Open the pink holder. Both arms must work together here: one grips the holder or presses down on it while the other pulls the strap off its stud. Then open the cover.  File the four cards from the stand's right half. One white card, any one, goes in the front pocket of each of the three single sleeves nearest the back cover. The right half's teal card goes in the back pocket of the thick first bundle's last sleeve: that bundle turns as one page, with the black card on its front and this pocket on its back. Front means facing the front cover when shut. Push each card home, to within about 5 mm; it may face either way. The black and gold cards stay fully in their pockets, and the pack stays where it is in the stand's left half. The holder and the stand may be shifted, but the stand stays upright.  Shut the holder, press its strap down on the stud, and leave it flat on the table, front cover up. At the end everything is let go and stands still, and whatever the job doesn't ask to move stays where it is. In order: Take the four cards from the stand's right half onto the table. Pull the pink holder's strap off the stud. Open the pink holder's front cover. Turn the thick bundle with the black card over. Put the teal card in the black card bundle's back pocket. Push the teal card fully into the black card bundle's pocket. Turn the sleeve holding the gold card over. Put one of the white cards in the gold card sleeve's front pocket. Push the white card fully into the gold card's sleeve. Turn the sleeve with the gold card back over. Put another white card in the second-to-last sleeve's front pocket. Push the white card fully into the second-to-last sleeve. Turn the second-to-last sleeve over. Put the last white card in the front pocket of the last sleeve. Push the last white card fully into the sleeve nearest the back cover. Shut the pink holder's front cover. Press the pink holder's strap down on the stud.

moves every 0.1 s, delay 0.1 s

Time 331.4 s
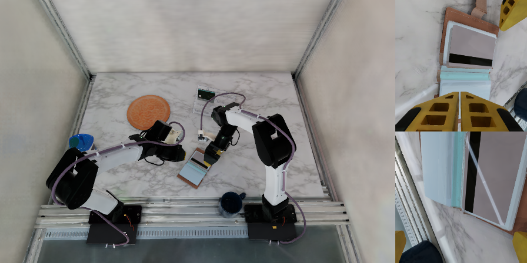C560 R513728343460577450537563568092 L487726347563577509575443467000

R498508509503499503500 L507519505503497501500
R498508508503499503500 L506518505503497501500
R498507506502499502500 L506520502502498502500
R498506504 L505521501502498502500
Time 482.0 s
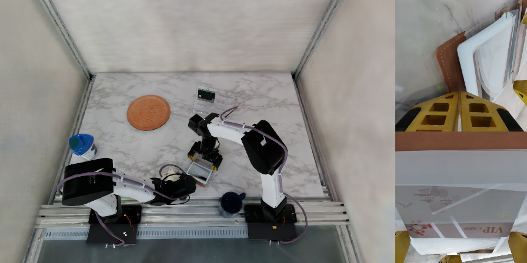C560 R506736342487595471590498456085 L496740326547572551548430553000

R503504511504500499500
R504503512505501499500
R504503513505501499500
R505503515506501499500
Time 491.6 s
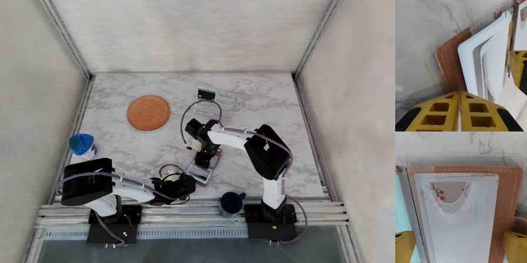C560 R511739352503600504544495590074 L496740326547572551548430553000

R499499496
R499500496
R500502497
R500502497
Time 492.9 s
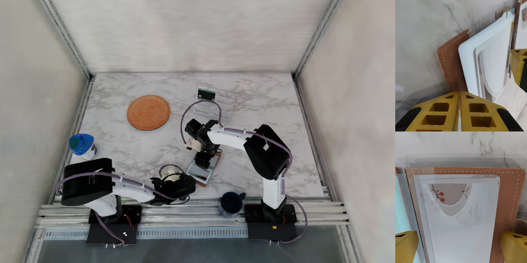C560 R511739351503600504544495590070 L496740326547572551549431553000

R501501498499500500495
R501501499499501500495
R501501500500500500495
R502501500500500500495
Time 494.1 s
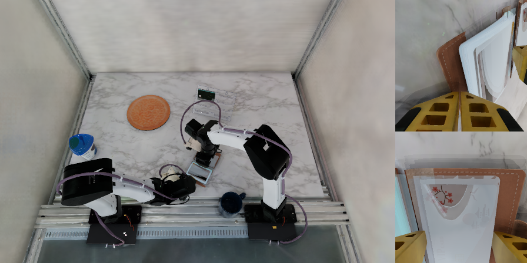C560 R511739352503600504544494590055 L496740326547572551549431553000

R501501498498500500514
R502501498
R502501497
R501502495497500501494
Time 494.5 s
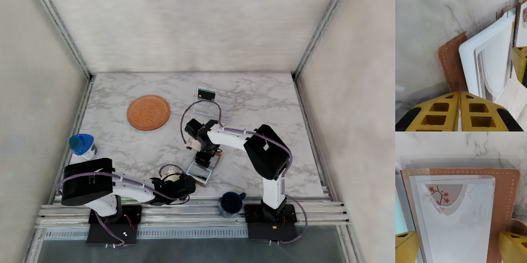C560 R511739352504600505544493589067 L496740326547572551549431553000

R501502495497500501500
R501501494496500501504
R501493495497500501509
R501485495497500500506
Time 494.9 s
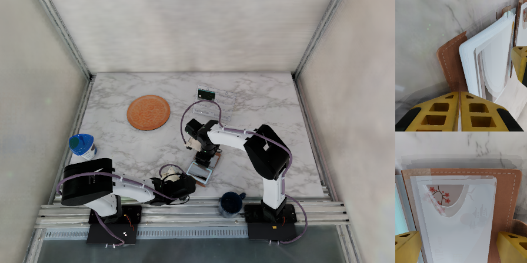C560 R511739352504600505544494589065 L496740326547572551549431553000

R508476498496500501500 L501497500
R515467501496500502500 L501493500
R529459507494504505490 L500488498
R542452513493509508490 L499484496
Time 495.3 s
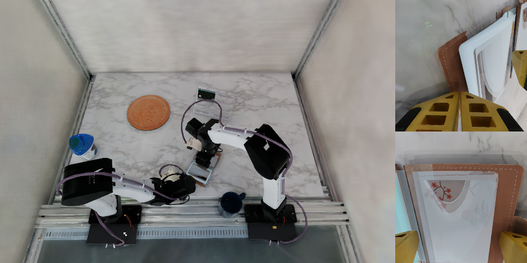C560 R512738352503600502545497589068 L495740326547572551549431553000

R543454513494518513489 L500478494500500500514
R536460509495524516495 L505472494500499497514
R521469499494526520493 L512468500501498495537
R514478491492528522500 L517467507501498493527
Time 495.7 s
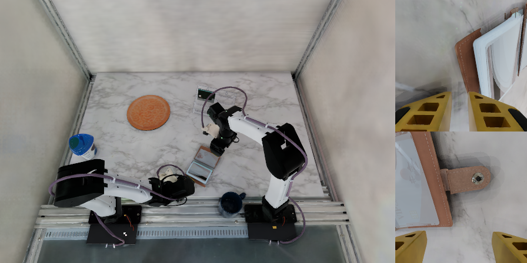C560 R527730359494600498563505577055 L492739323543576549554435554018

R509481493492530523494 L521467511502498492540
R508480500495533524500 L522467513502498492527
R505477505497534525494 L523467513502499492540
R504476507499534525500 L522467514502499492528
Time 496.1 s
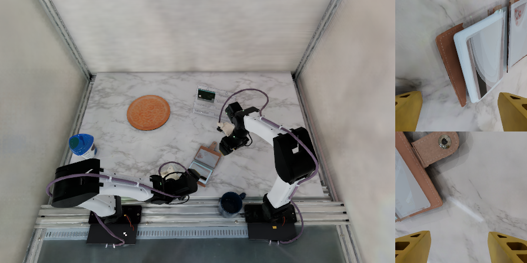C560 R534730357478597493582522553048 L494735324542577549554436555070

R504475509499534525494 L520471512502499492516
R504476509499534525500 L517476509503500492500
R504475511500534525494 L518475509504499491500
R504475511500534525500 L518475509504499490500
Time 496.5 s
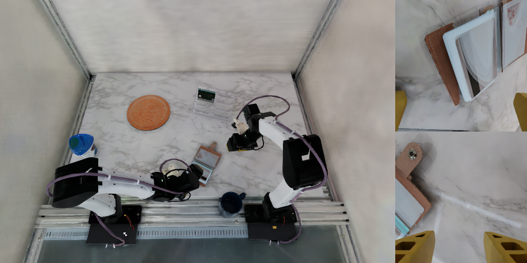C560 R540730358461592500590539518041 L495733325541578547555437555091

R505474513501534525494 L518475509504499490500
R506474514501534525500 L518475509504499490500
R507473515502534525494 L518476509504499490500
R507473516502534525500 L517477509504499490500
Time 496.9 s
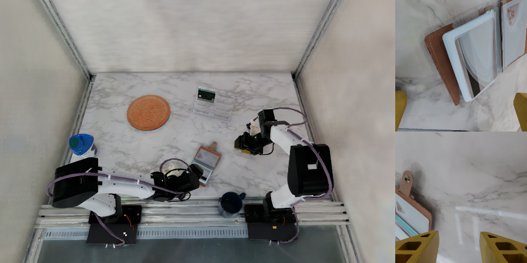C560 R545729359448584512583554483034 L495733325541578547555437555091

R502473515504523519500 L515480507503499491500
R497473514506513514500 L512483505503499492500
R493474512507504510500 L510486504502499493500
R494476509507501507500 L506491503502499495500
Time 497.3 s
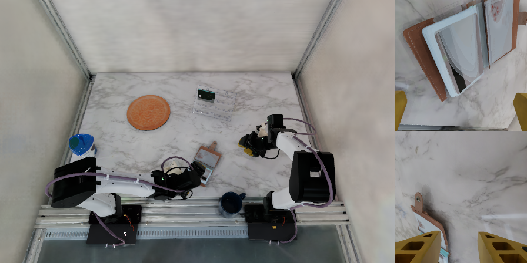C560 R547728361442578524569562462031 L498729327545575549552434554091

R495478506507500506500 L503495502
R496478506507500505500 L501499502
R497481506507500504500
R498487505505500503500
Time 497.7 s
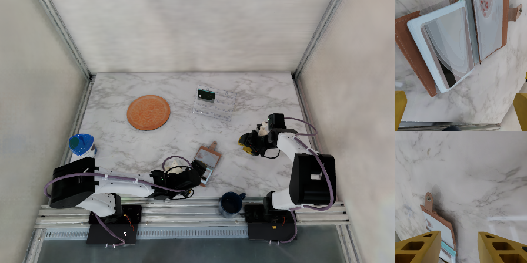C560 R546725361440575527566566464031 L500727327547573549550432554091

R499494503 L498501501
R499497502 L498501500
R500498502 L498502500
R500499502 L498501500
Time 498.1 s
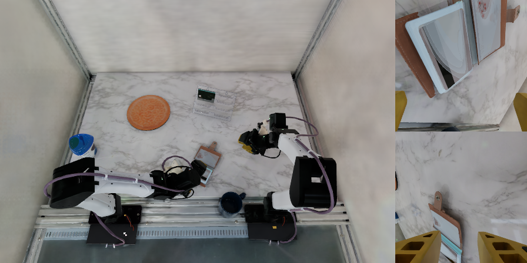C560 R546723362438573529564568465031 L500727327547572550549431553091

L498502499
L499502499
L499502499
L499502499
L499502499
L499502499
L499502499
L499502499
L499501499
L499501499
hold
L499502500
L499501500
L500505502
L501508503
L502510504
L503513505
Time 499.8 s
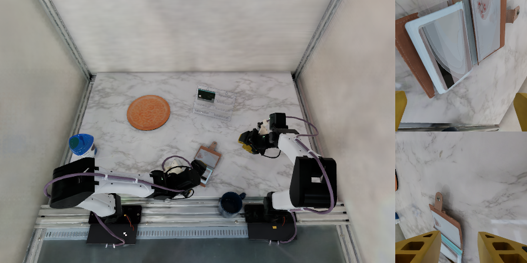C560 R546723362438573529564569466031 L500727328547572550549431553091

L502513505
L502514504
L501515503
L501515502
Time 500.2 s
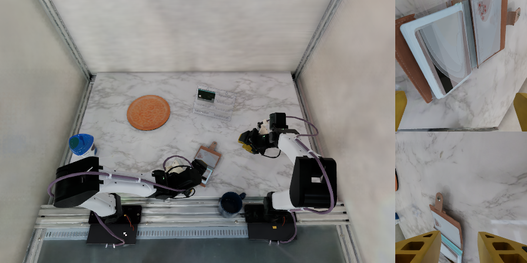C560 R546723362438573529564568466031 L501728329547572551548431554091

L499514501
L499511501
L499510501
L498511500499502503500
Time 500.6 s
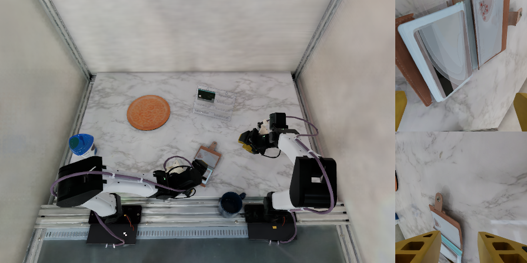C560 R546723363438573529564568466031 L501729329547572551547430554091

L498511500499502503500
L498510499499502503500
L499506498
L501502498
